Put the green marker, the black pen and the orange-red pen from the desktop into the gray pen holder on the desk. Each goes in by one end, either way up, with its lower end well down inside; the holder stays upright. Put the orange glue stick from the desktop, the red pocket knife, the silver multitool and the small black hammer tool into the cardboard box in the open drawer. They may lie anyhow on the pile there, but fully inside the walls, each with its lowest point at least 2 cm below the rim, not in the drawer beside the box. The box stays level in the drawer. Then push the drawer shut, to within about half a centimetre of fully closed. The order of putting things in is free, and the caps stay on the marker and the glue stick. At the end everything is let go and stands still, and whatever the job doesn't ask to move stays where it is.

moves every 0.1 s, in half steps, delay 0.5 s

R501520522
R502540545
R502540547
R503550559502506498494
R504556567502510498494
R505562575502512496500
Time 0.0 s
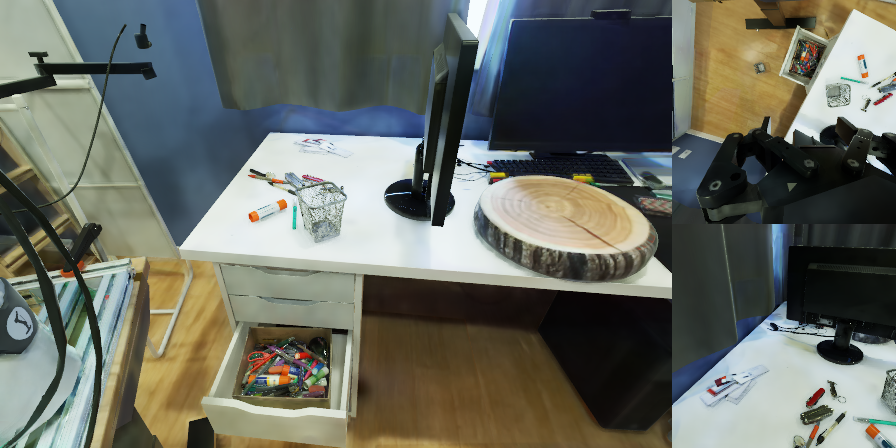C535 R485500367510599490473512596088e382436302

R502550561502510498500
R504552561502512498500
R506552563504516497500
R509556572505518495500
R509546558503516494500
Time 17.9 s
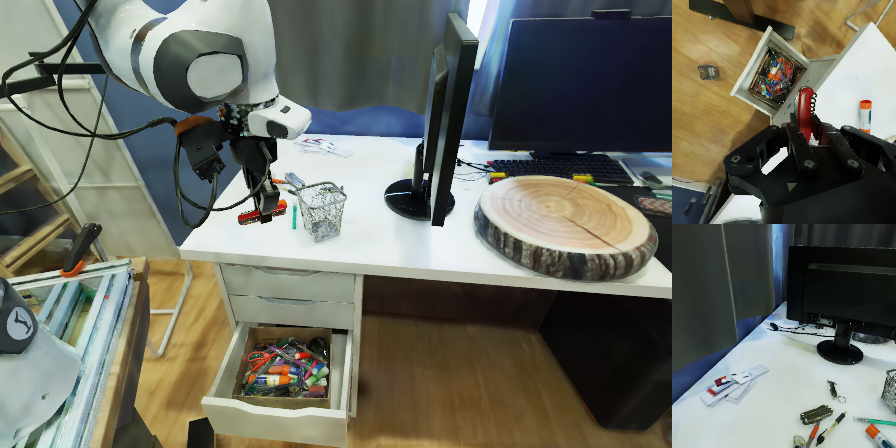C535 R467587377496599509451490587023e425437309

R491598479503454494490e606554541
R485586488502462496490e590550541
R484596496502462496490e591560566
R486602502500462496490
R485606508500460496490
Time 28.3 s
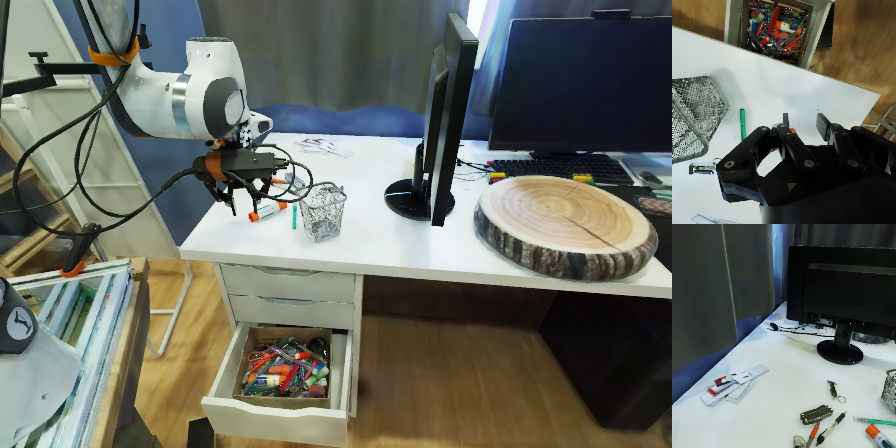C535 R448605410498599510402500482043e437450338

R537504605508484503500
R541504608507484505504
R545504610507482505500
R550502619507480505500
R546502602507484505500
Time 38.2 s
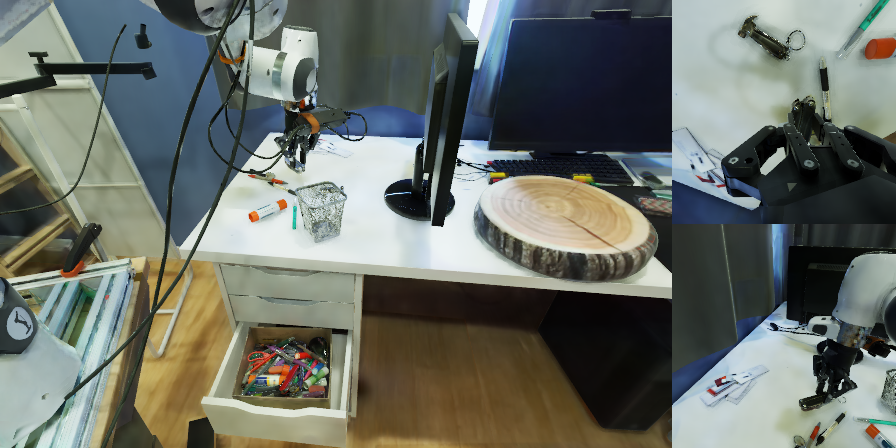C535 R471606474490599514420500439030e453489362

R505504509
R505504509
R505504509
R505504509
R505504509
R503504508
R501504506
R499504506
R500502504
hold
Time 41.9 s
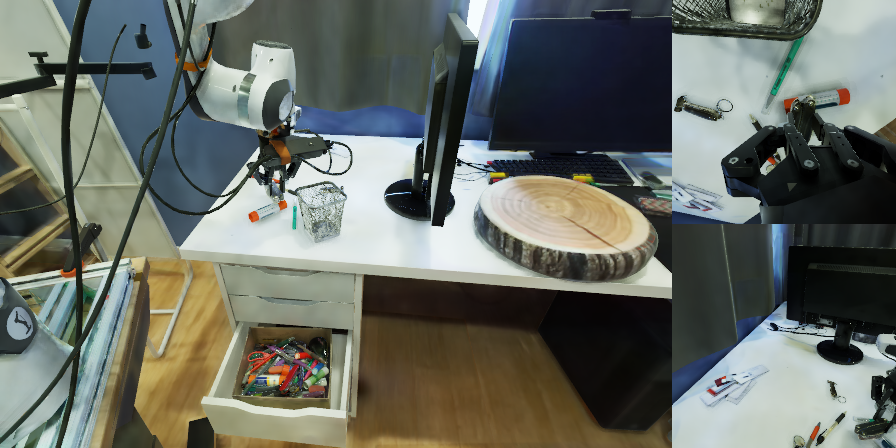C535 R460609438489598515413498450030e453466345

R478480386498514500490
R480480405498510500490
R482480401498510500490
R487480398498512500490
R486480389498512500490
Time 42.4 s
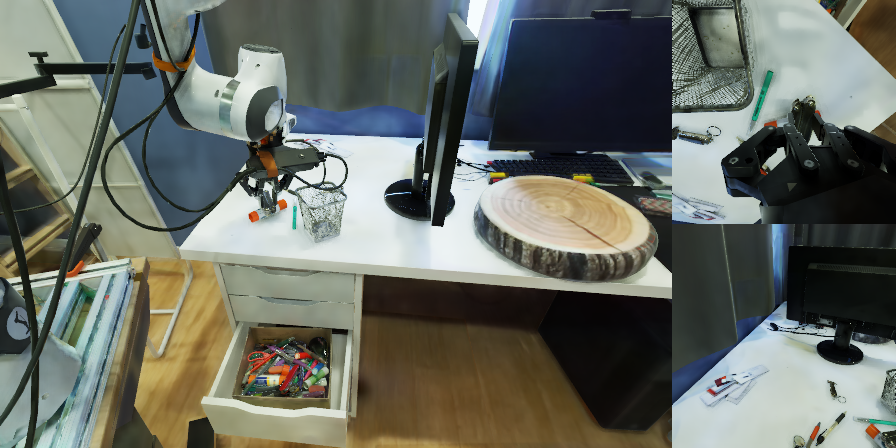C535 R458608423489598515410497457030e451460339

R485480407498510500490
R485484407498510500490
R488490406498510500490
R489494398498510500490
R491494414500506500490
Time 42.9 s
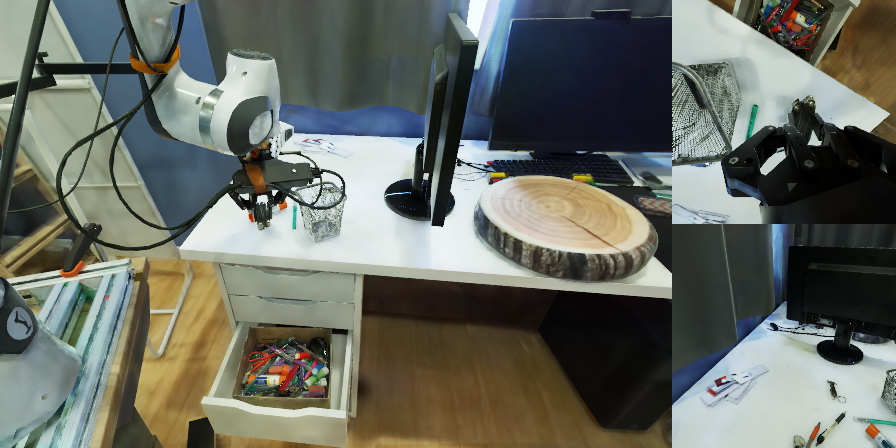C535 R457608408489598515407496464030e449455333

R493508414500506500490
R497522415500506498490
R495536409498508500490
R491530428
R485544442500502500490
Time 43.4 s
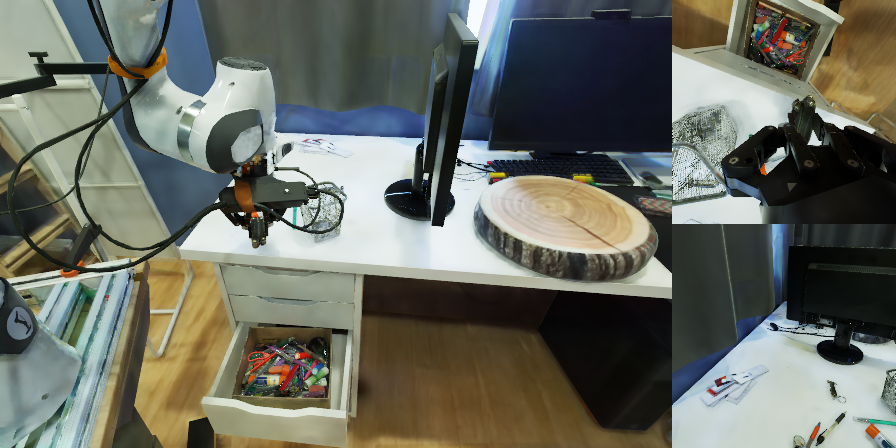C535 R458609393490598516404494473030e448451327

R484558454502502500490
R482574451502504502490
R478564463
R480572469500502504490
R485580476500504504490
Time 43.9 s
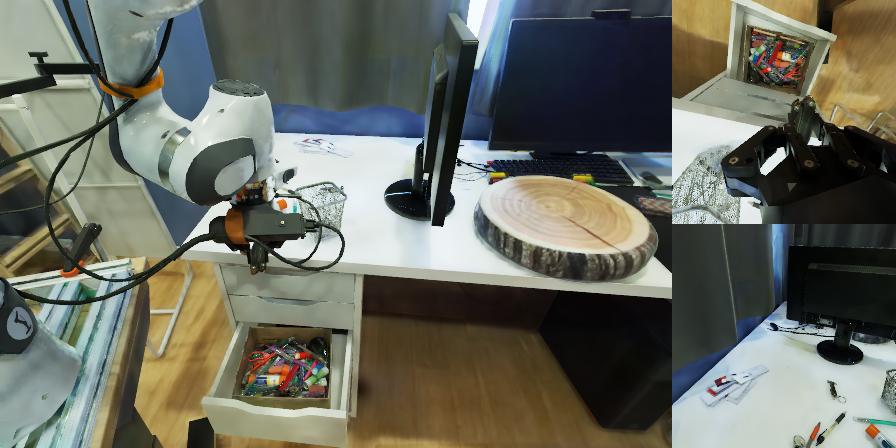C535 R460614378491598515402494482030e450452326

R489590478500506502490
R488576486
R485582490501504504490
R487588492501504504490
R489598493501506504490
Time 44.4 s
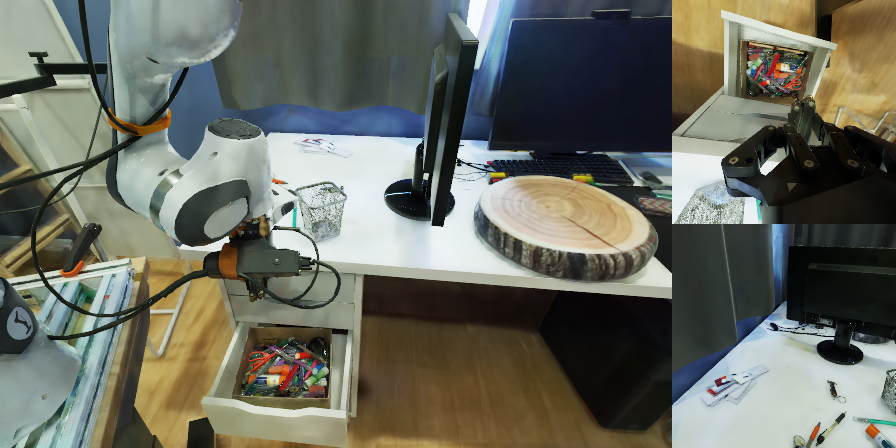C535 R460625370492598516401494488030e456461332

R489580495
R484586500502502502490
R483590504502502502490
R483598504502502502490
R483580506
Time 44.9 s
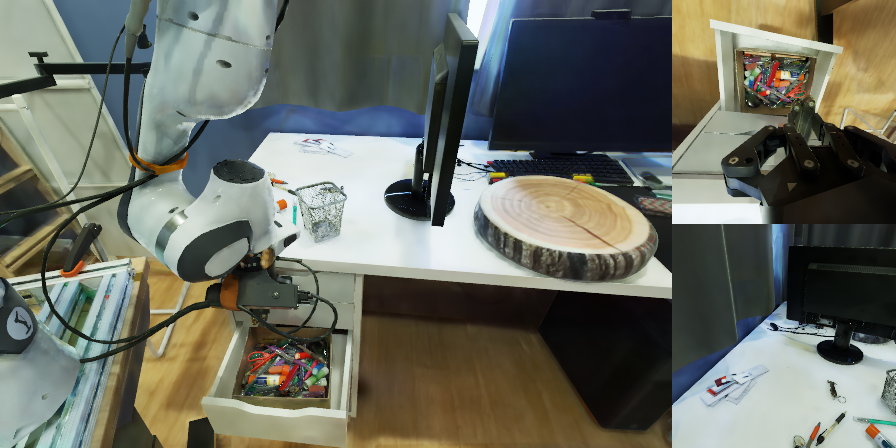C535 R460639367492598516400493495030e463474339

R483584506
R483588506502500502490
R485596506
R483580506
R483584506
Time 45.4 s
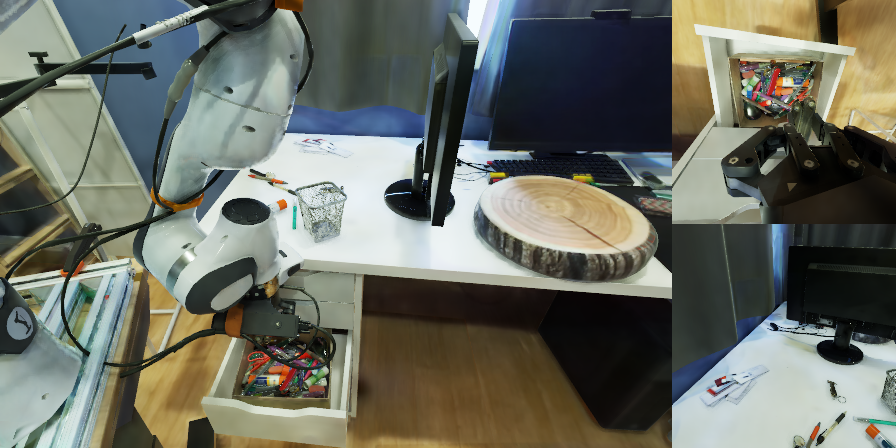C535 R461654366492598516400492499030e469490343

R483588508
R483598508
R483580508
R481582508
R481578508
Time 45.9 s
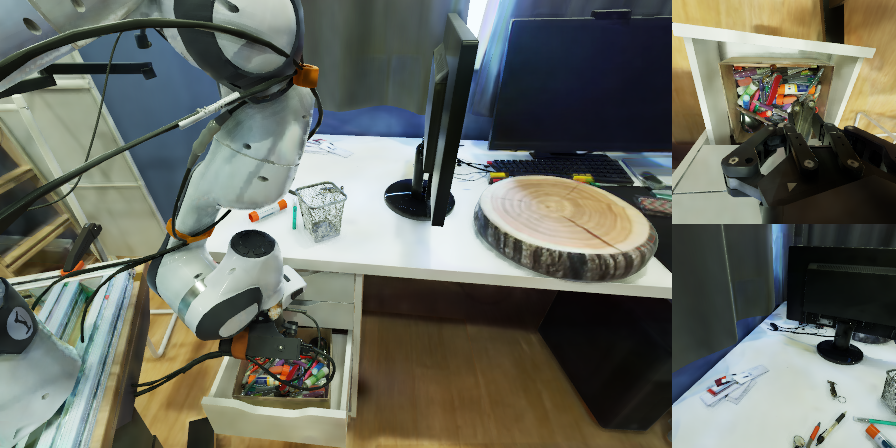C535 R461669365492598516400492501030e472505346

R481574508
R481568508
R479550505
R479542505
R479536505
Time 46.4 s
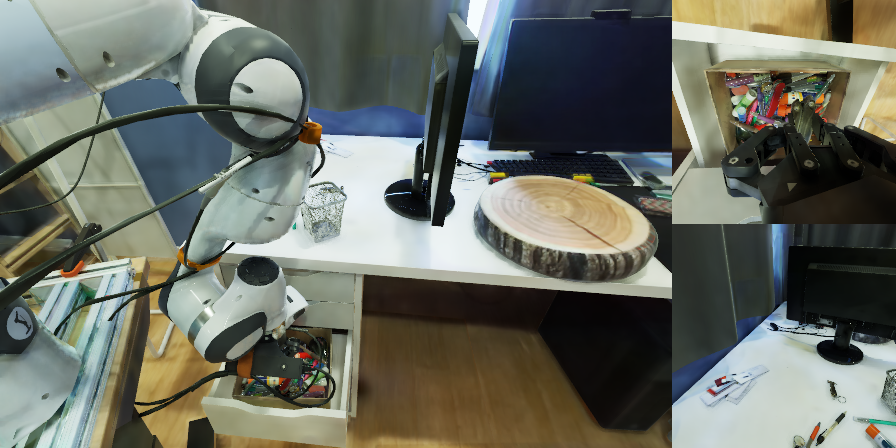C535 R461683365492598516400492501030e472520346

R479532507
R477528505
R475524505
R475524505
R475524505e502524484
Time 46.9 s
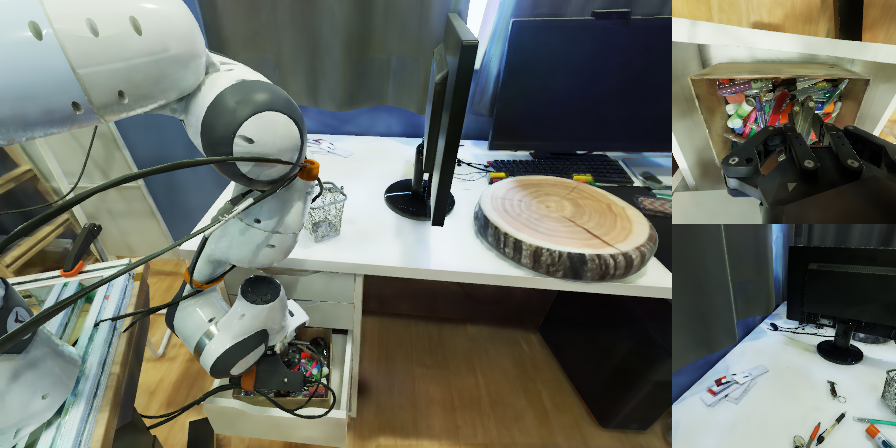C535 R461693366493598517400493501030e471530345

R475522505e504522484
R473518505501498506514
R469510508501498506514
R471506508501500508514
R473506507501500508507
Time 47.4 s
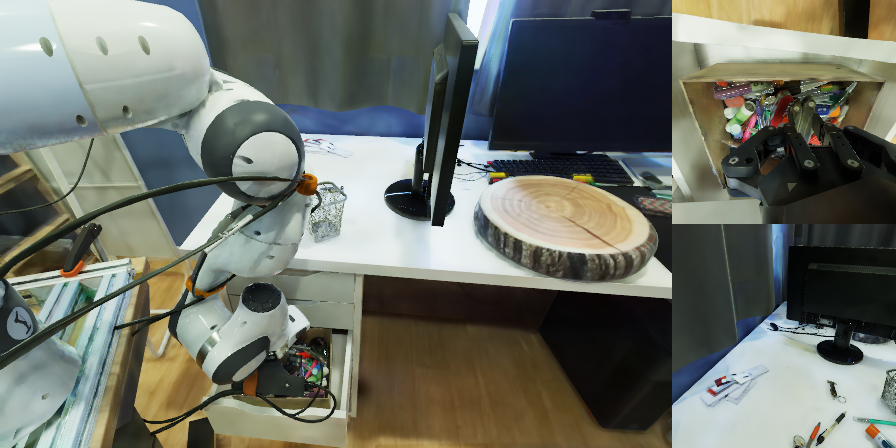C535 R462698366494598517400493501030e470534345

R473506505501500506500
R473506503501500508500
R475506503501500506500
R482504502501500506500
R490500501
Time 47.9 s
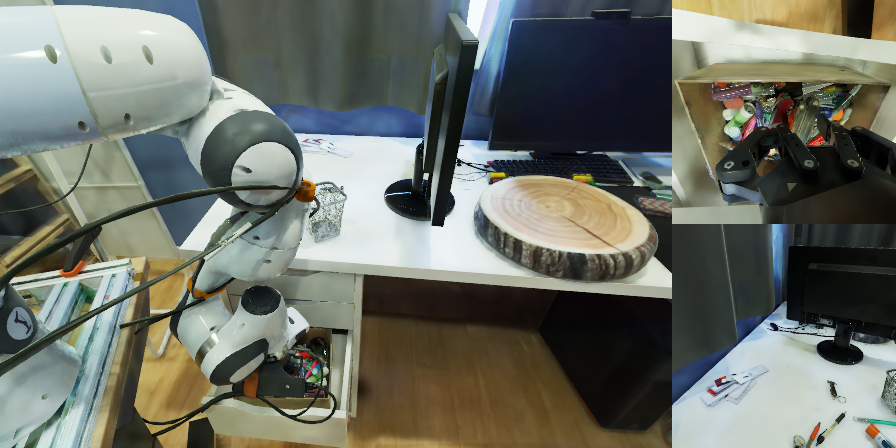C535 R462699366494598517400494500044e470536345

hold
hold
hold
hold
hold
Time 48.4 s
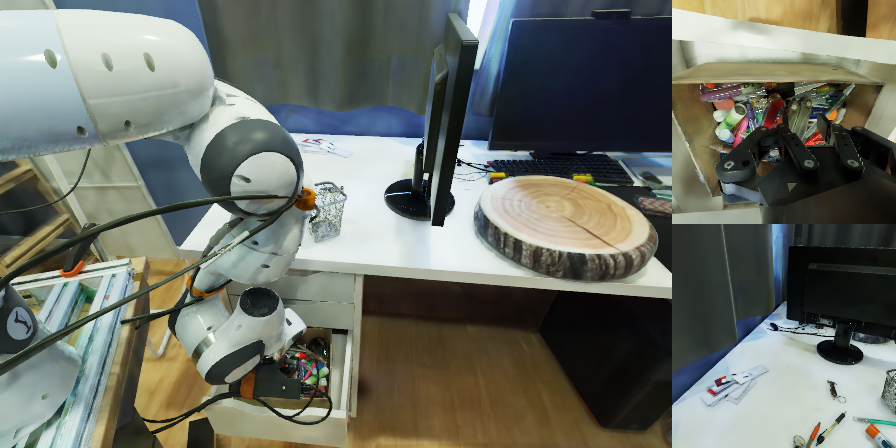C535 R459700366492598517400492500044e470537343

hold
R500466500
R500432500
R500384500
R500344500
R498316498
R495350493
R491344489
R489340489498512500500
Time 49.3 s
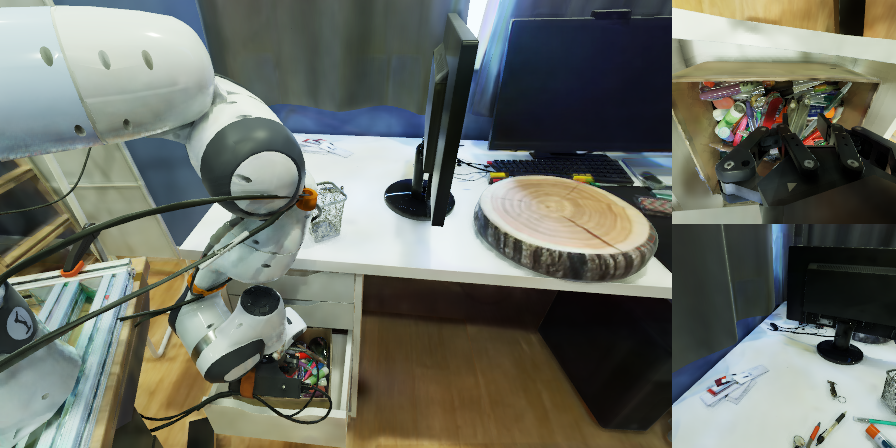C535 R459698366491598518400491500044e471534343

R489326489496522500500
R493322495496538500500
R494320499494550497500
R494336501494556497500
R494350503494560499500
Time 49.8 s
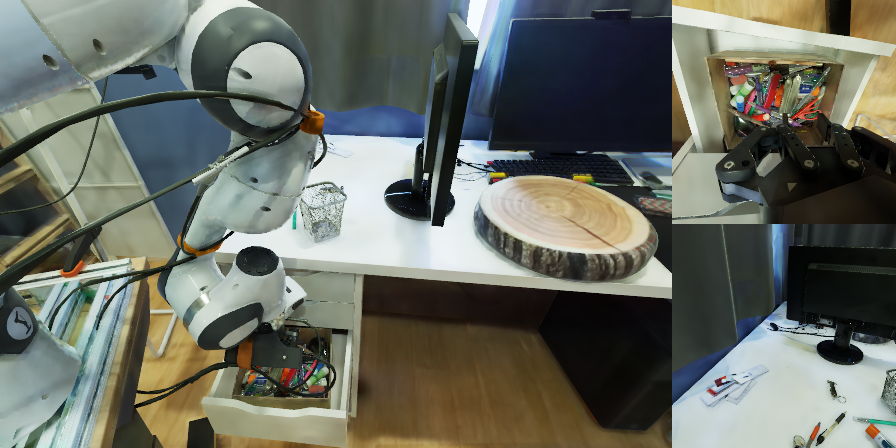C535 R460675368491598518400491498044e473511344

R493366507492560499495
R496374514492562499495
R499380522492562499500
R500382530494562499500
R501384536494562499500
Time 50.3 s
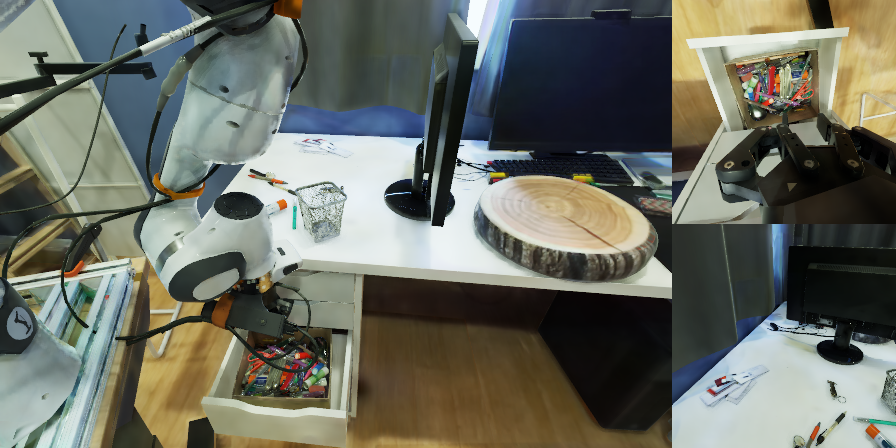C535 R460649369495598518403492521044e468486343

R503386541494562499500
R504390549494562499500
R505394559496562500500
R508402567496562500500
R513410576498562500500
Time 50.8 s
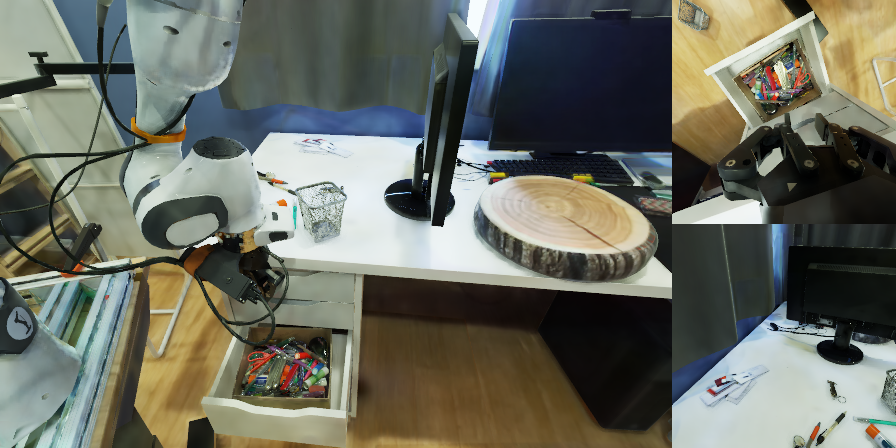C535 R460631373501599514417493555038e454466342

R513420586498562500500
R515430593500564500500
R516442595498564500495
R520452597498564500495
R524464598498562500500
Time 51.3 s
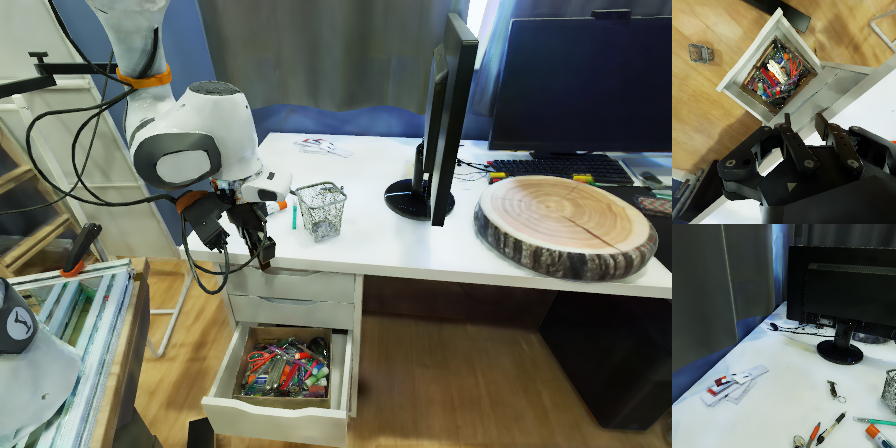C535 R461615381504600508441496581038e433451344

R530472598496562500500
R534484599496562500500
R538494601494562499500
R537502605494562497500
R537506607494562497500
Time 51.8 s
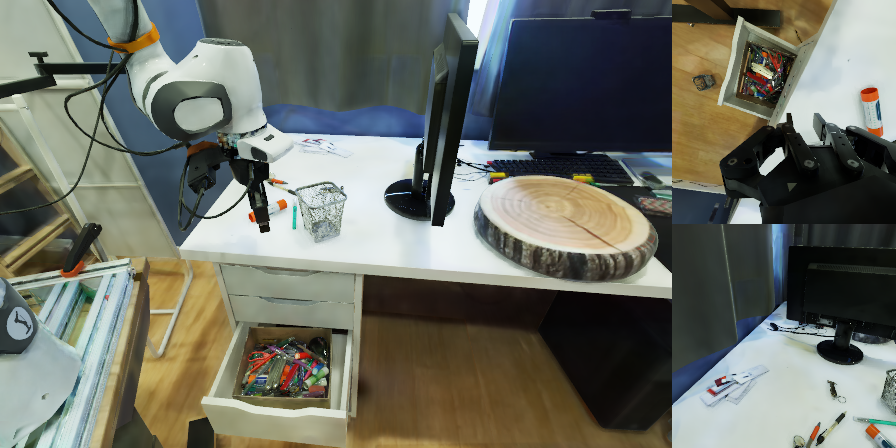C535 R461604398504600505474496597033e415447346

R535510609494562497500
R534514611494562497500
R534518613496558498500
R534520615498554498500
R531520607498546498500
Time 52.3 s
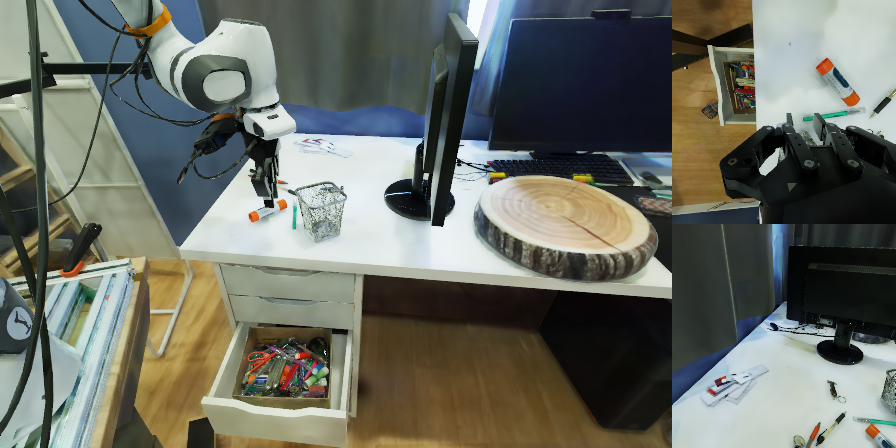C535 R464600414501600503511497599033e411451352

R531520607498538498495
R529520602498530498495
R530518595498526498500
R530516584500522496500
R526514568500518496500
